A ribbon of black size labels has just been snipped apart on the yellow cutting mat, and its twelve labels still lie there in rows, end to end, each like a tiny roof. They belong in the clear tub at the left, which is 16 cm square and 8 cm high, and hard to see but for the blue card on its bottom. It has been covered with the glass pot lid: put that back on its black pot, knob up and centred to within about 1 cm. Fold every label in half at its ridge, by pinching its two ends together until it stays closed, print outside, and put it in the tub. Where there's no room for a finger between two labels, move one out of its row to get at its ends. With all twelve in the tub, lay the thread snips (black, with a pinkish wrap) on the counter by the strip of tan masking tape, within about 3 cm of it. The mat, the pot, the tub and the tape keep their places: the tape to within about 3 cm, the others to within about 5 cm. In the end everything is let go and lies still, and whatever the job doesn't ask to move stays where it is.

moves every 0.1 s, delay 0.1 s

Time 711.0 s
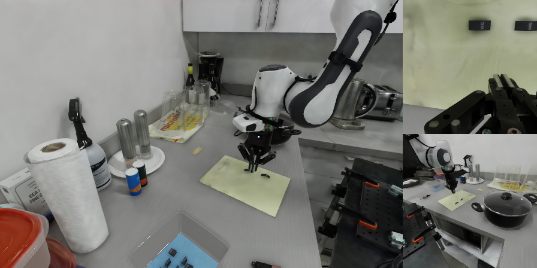C528 R546607389498600501590502457005e619456372

R477491459
R475492459
R472492461
R471491462
R470491462
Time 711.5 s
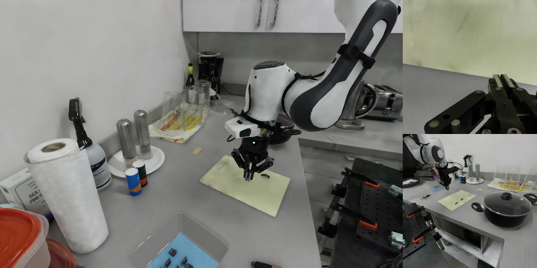C528 R538604373499600501591502458005e616454366

R469492461
R469493461498502498495
R468494460498502498495
R468496459498502498495
R467497459498501497495
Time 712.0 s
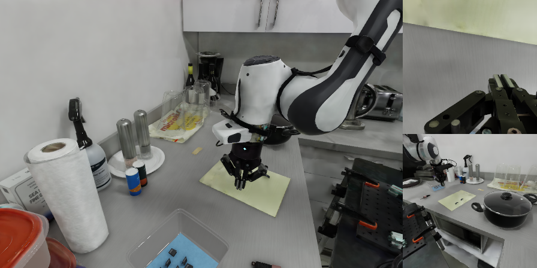C528 R528599358498600502590503457005e613455361

R467499458497501497495
R466501458497501497495
R466502458497502497495
R466503457497502497495
R465504457497502497495
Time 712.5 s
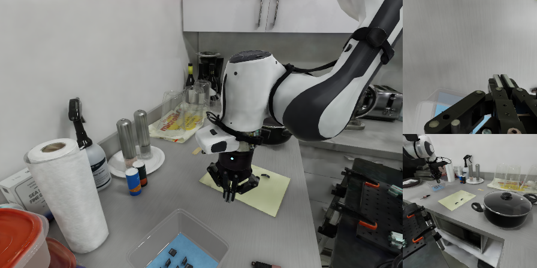C528 R517596342497600502590503457005e607457357

R465505457497501497495
R465509457498501497495
R466513458498501497495
R469526463498501497495
R472535471499501497495
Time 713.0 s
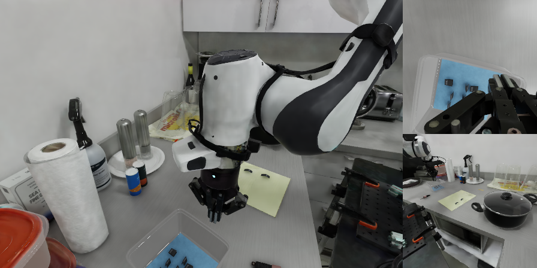C528 R508596327497600500590503457005e601462354

R478536483500501497495
R484538493500501497495
R487537499
R489534502
R489530502
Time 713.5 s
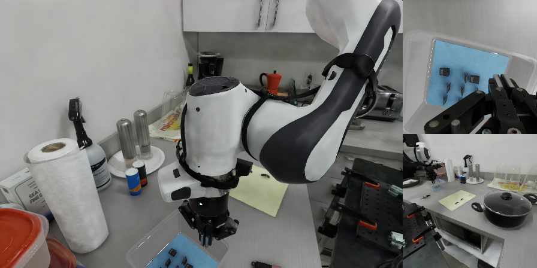C528 R505605323500600500590500456005e594468353

R489527500
R490524499
R490522499
R491521500
R491520500
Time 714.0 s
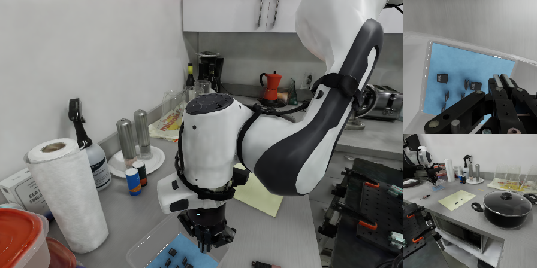C528 R504611322500600500590500456005e590472353

R491520500
R491517500
R491515501
R491513501
R492512501
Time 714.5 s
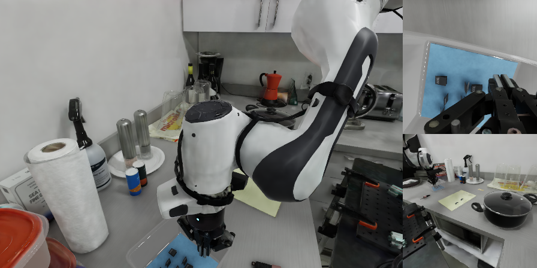C528 R504613322500600499590500456005e589474353

R492511501
R493511501
R493510500
R495508500
R497505500
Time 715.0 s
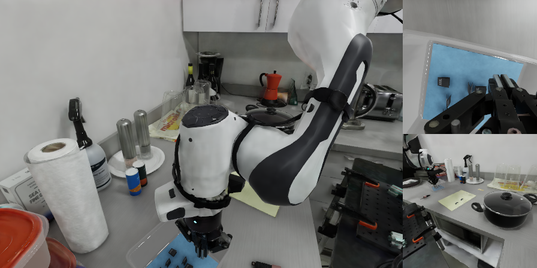C528 R503615322500600500590500456005e588475353

hold
hold
R501497501
R501497500
R502497500
